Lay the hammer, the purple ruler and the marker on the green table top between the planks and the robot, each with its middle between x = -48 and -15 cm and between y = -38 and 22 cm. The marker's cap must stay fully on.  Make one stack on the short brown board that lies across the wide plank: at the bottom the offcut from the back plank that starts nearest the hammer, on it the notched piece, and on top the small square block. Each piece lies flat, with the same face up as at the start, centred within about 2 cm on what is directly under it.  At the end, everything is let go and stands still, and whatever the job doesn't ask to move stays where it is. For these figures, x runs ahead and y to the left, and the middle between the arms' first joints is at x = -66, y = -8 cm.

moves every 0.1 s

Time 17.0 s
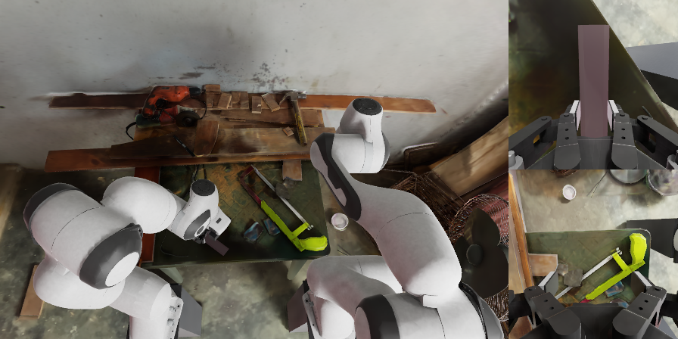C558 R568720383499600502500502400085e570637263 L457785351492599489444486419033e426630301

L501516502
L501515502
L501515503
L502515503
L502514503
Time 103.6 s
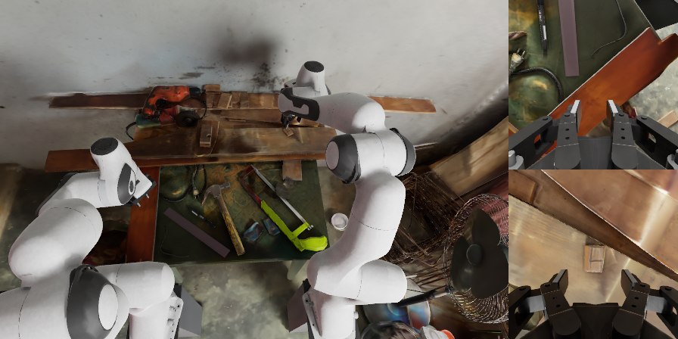C558 R544763471489599506585506552063e573656359 L403750373500600501440501420031e418634267

hold
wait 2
R498509502500502499487
R497518505500504499487
R496526507500505499491
R495528509500505499500
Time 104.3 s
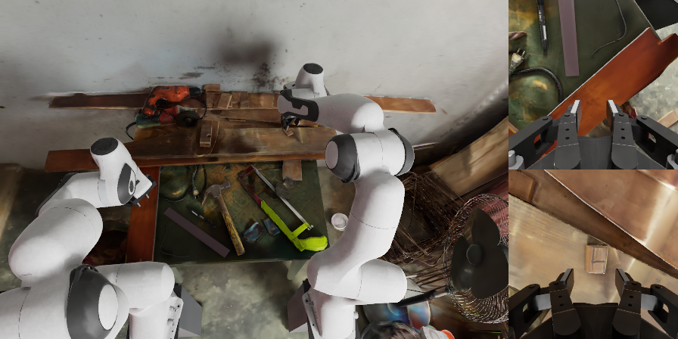C558 R543767471489599505586507551050e573658361 L403750373500600501440501420031e418634267

R496526510501504498500
R499518510502503498500
R501514510503503497500
R502511509503503497500
R502510508503502496500
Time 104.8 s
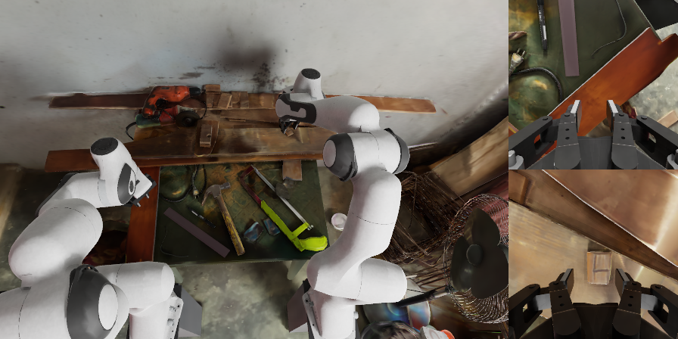C558 R542774472488599504587509549050e572661364 L403750373500600501440501420031e418634267

R502510508503502496500
R502511508503502496500
R502512508503502496500
R503511507503502496500
R504509507503502496500
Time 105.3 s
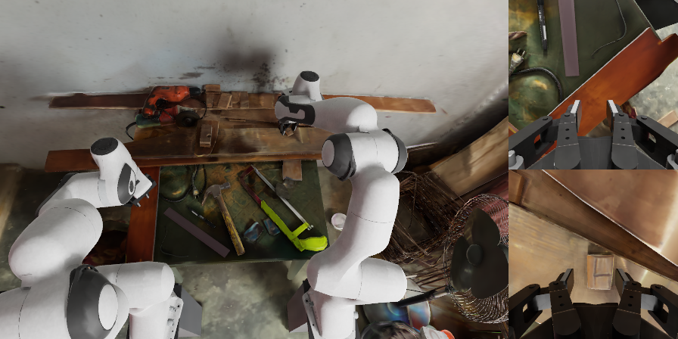C558 R541777472487599504587509549050e572663365 L403750373500600501440501420031e418634267

R504506507503502496500
R504503507503501496500
R504502507503501496500
R504502507503501496500
R503502505502501497500
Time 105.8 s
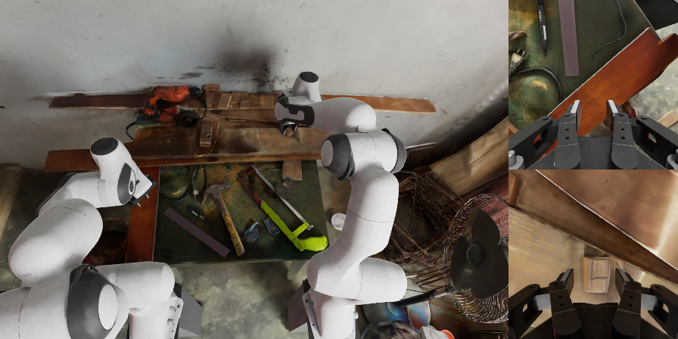C558 R542778473489599505587507548050e572663365 L403750373500600501440501420031e418634267

R502502503
R501502502
hold
hold
hold
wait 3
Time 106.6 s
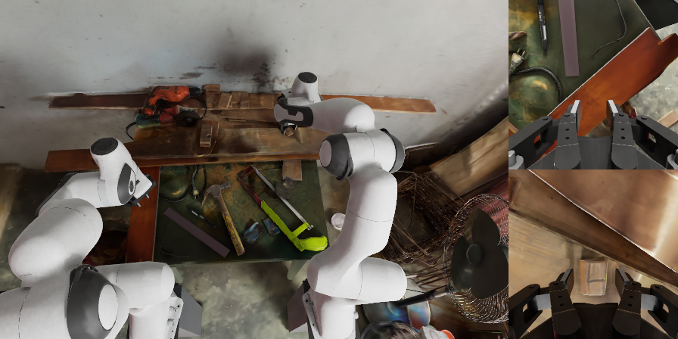C558 R542778474491599506588505548050e571664366 L403750373500600501440501420031e418634267

R500499499500500500460
R500499499500500500460
R500499499500500500460
R500499499500500500463
R500499499500500500470
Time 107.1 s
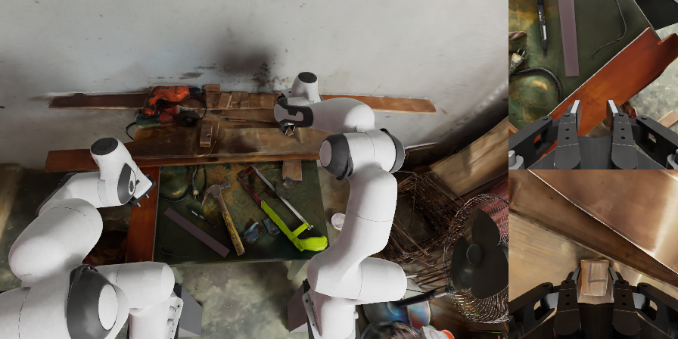C558 R542778474491599507588505548030e571664366 L403750373500600501440501420031e418634267

R500500499500500500470
R500491498500500500470
R500482498
R500470498
R500460496
R499465494
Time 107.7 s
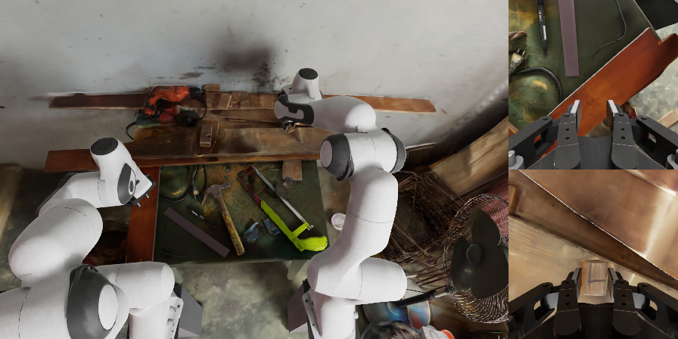C558 R542772476491599508588504548030e571662364 L403750373500600501440501420031e418634267

R499475492
R498486491
R498495490497500501490
R498498490497500501490
R498497492
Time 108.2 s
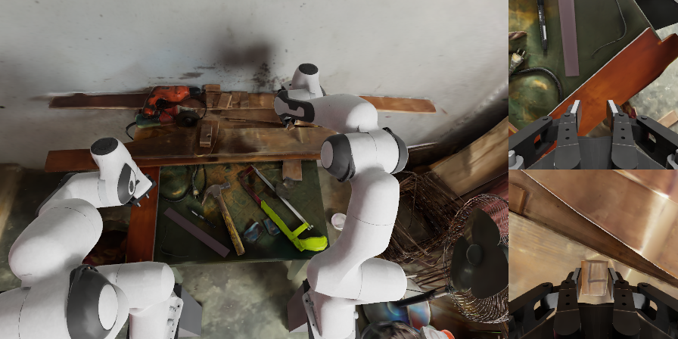C558 R542768475492599507587504548030e571660363 L403750373500600501440501420031e418634267

R499497494
R500496496
R500497497
R500498497
R499499498
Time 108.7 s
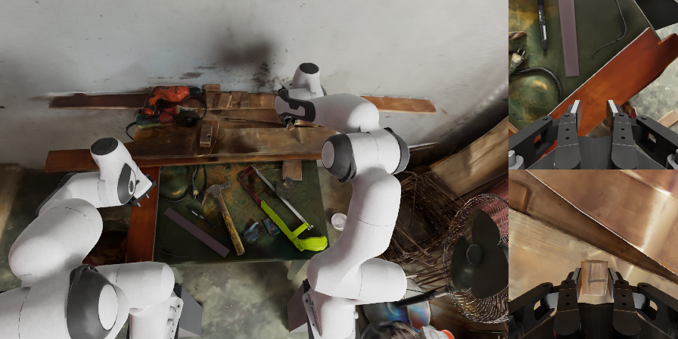C558 R542767474491599506588505548030e571659362 L403750373500600501440501420031e418634267

hold
hold
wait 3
R489499500500502500490
R477497498500504500490
R464496497500507500490
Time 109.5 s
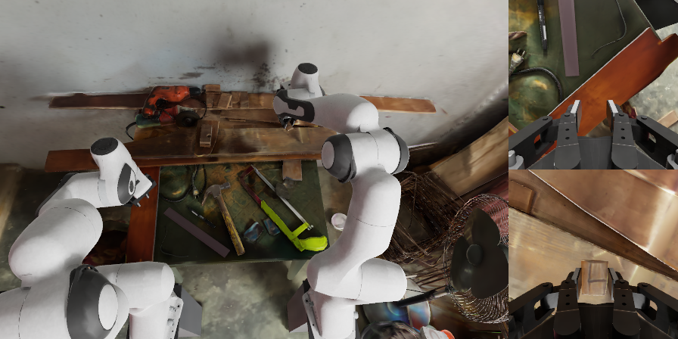C558 R539767473490599506589506546030e570659362 L403750373500600501440501420031e418634267

R455494496500508499490
R451493495501509499490
R452493496501509499490
R455493497501509498490
R458494498501510498490
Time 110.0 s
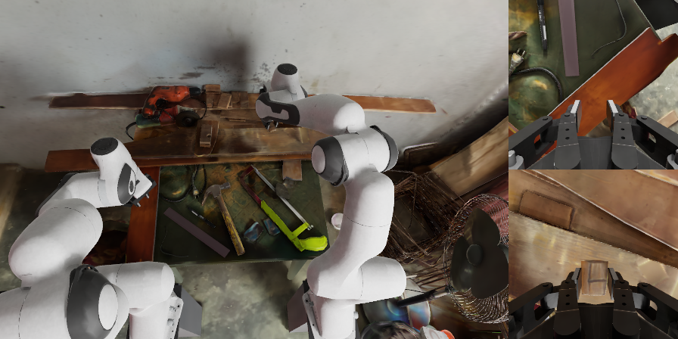C558 R520765469490599506592507537030e563658361 L403750373500600501440501420031e418634267

R459494499501510497490
R460494501501510497490
R460494503501510496490
R460494504501509496490
R460494505502509496490
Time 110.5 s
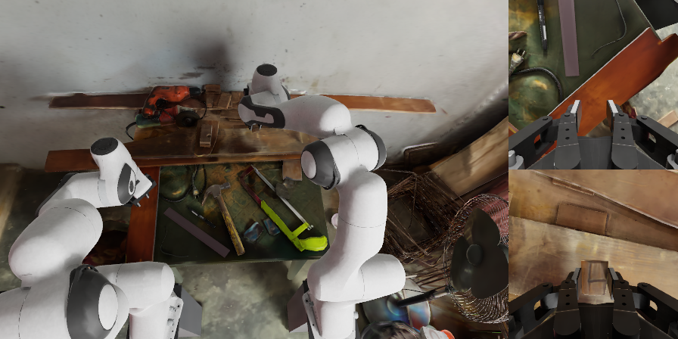C558 R502762465490599507596508527030e556658360 L403750373500600501440501420031e418634267

R460496506502509496490
R460498506502510495490
R459499507501510495490
R458500509501509495490
R457501510502509496490
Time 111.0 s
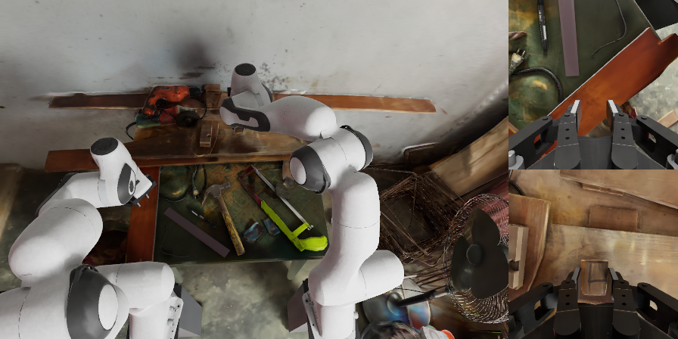C558 R485758461491599507598508516030e549659359 L403750373500600501440501420031e418634267

R456502511502509496490
R456502511502510496490
R456502511502510495490
R455501512503510495490
R455501512503509495490
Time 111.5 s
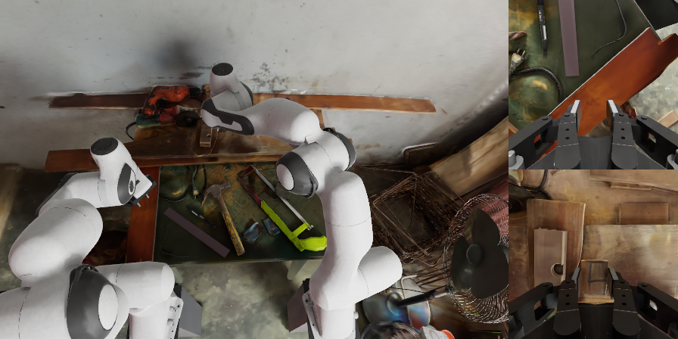C558 R468756459493599507600507505030e540664359 L403750373500600501440501420031e418634267

R456502512503509496490
R468504513503507496490
R473508514503505496490
R478511515503503496490
R479512514503502496490
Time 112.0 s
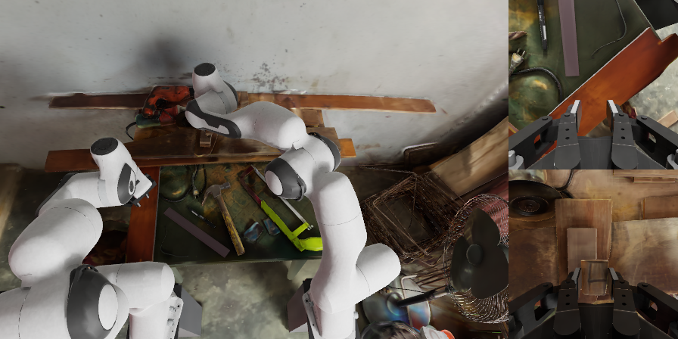C558 R456755457493600507600507500030e533671360 L403750373500600501440501420031e418634267

R484511514504502496490
R488514513504502496490
R493515513504502496490
R495516512504501496490
R496516512504501496490
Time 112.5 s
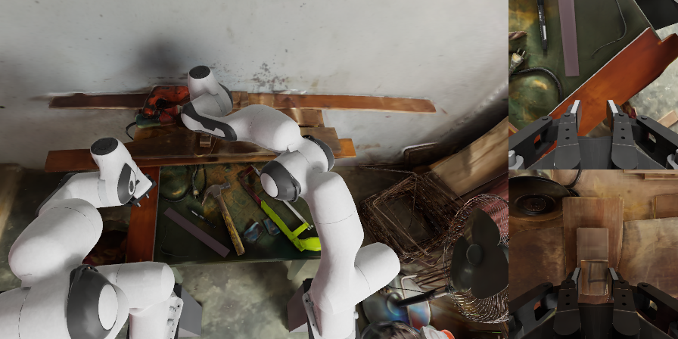C558 R452759457494600507600506499030e531675361 L403750373500600501440501420031e418634267

R497515512504501496490
R497515513504501496490
R497515513504501497490
R497513513504501497490
R497510513505501497490
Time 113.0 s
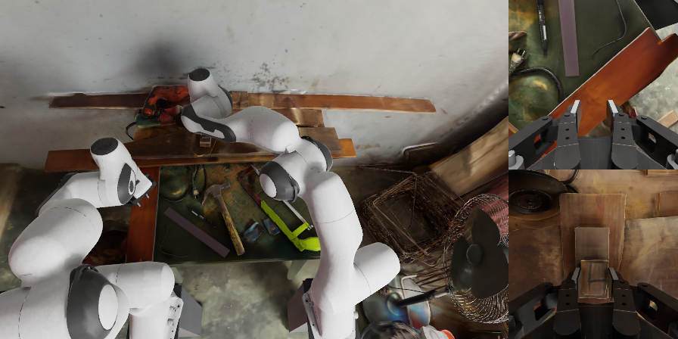C558 R452762457494600506600506499030e530677362 L403750373500600501440501420031e418634267

R497508513505501497490
R497506513505501497490
R497506513505501497490
R497506512505501497490
R496506511504501498490
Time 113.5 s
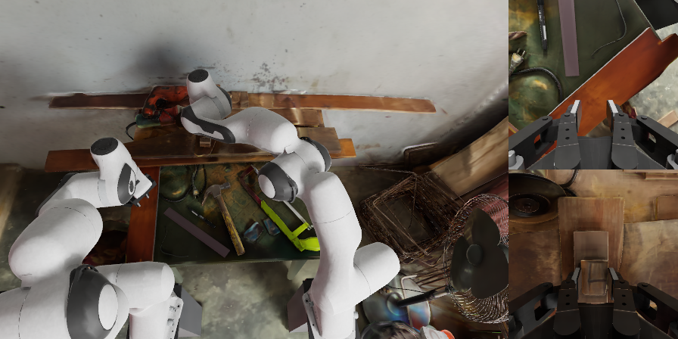C558 R452763459496600508600504499030e529678362 L403750373500600501440501420031e418634267

R496504508503501499490
R498501506
R500501504
R501501502
R502501500
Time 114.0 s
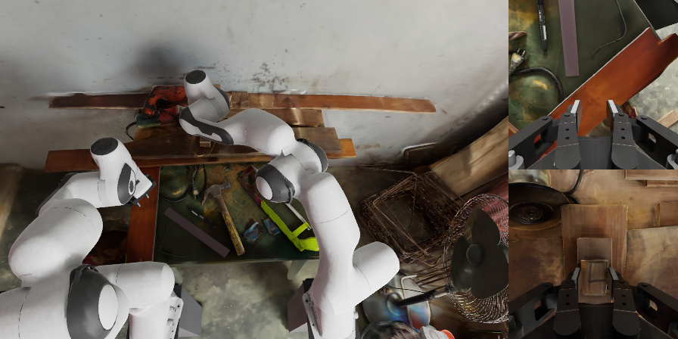C558 R451763461497599511600503498030e528681362 L403750373500600501440501420031e418634267

R502501499
R501501498
R501501498
R501501498
R501501498
R501501498
R501501498
R501501498
R501501498500500500521
R501501498500500500521
R501501498500500500521
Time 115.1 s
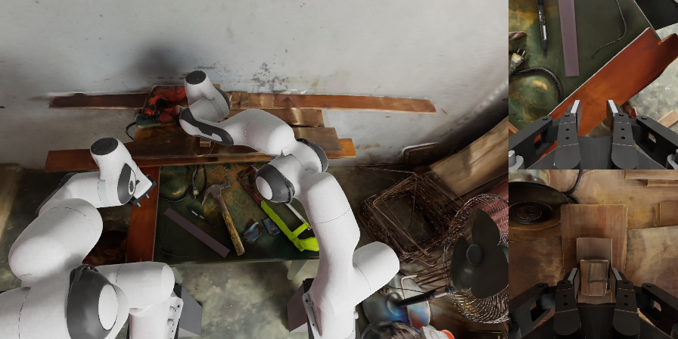C558 R451764461497599511600503498041e528681362 L403750373500600501440501420031e418634267

R501498499500500500514
R501495500500500500506
R500494500
R500494500
R500494500
R500495500
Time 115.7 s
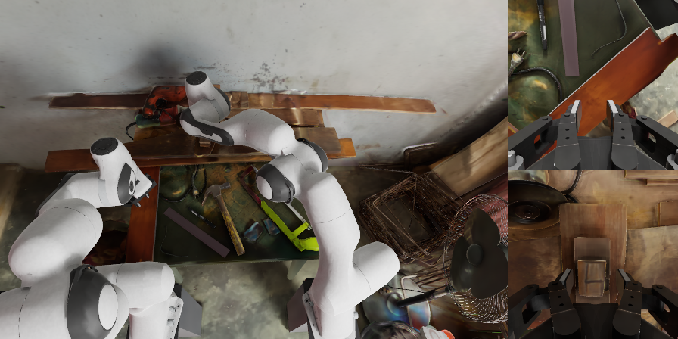C558 R451764461497599511600503498051e528680362 L403750373500600501440501420031e418634267

R500496499
hold
hold
R501501498
R501501498
R501490498
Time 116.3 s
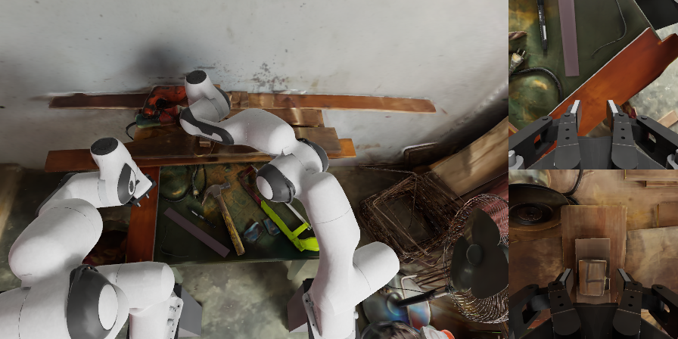C558 R451763461497599511600504498051e528679362 L403750373500600501440501420031e418634267

R501479497
R505466492
R508458487
R514458478
R520462470
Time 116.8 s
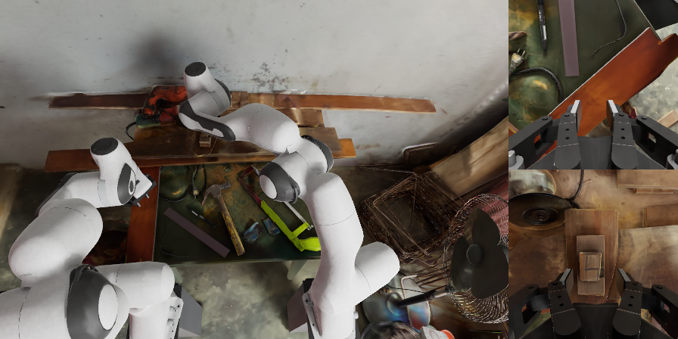C558 R453751459497599512600503498051e531672359 L403750373500600501440501420031e418634267

R525467463
R527471460
R527473458
R527474458
R519482468
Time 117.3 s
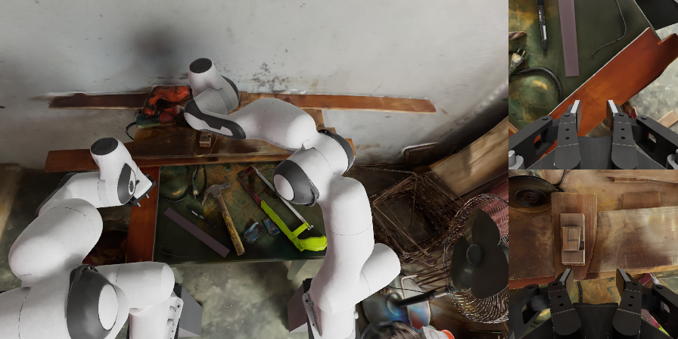C558 R462740448500599511600500499051e538656351 L403750373500600501440501420031e418634267

R512490478499501503500
R505497488499501503500
R499502494499501504500
R496504498499501504500
R495503499500501504500
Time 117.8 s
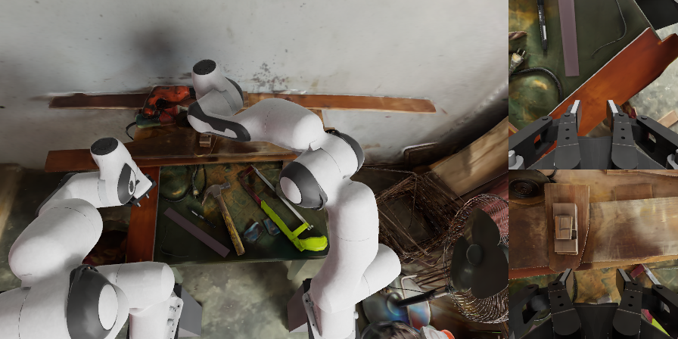C558 R465738444500599511600501499051e541651347 L403750373500600501440501420031e418634267

R496501500500501504500
R498499500
R499498500
R500497499
R500498499
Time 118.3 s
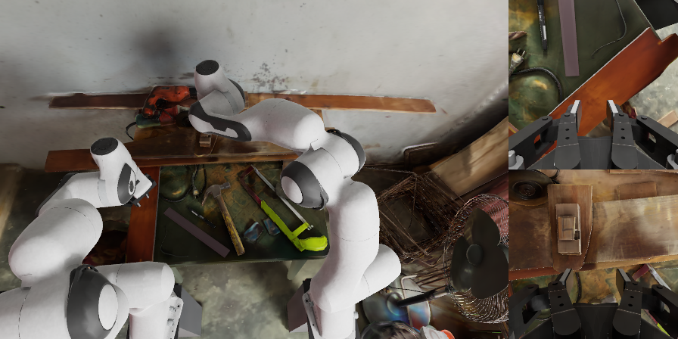C558 R464738444497599511600504497051e542651347 L403750373500600501440501420031e418634267

hold
hold
hold
hold
hold
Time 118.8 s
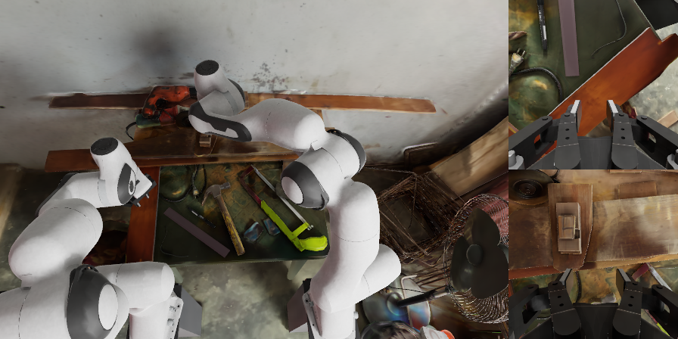C558 R464738443497599511600504498051e542650346 L403750373500600501440501420031e418634267

hold
hold
hold
hold
hold
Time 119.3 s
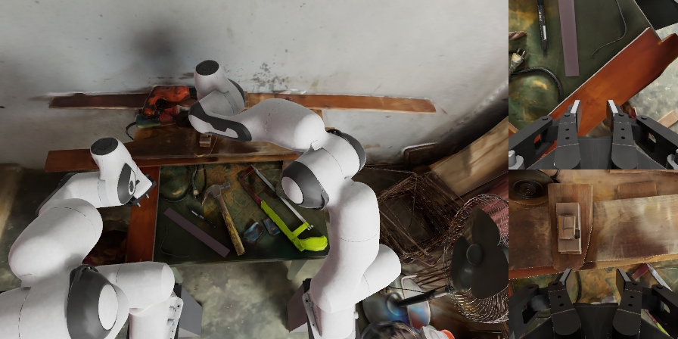C558 R464738443497599511600504498051e542650346 L403750373500600501440501420031e418634267

hold
hold
hold
hold
hold
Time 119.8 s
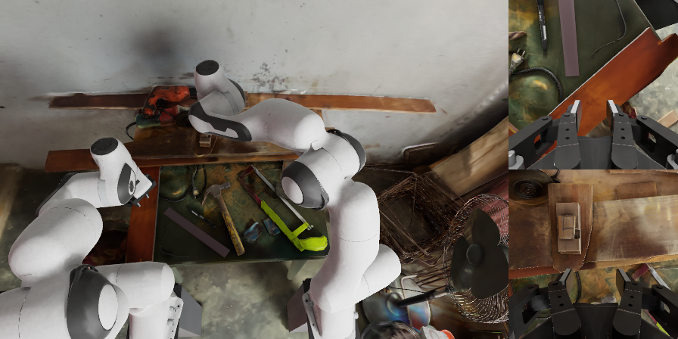C558 R464738443497599511600504498051e542650346 L403750373500600501440501420031e418634267

done
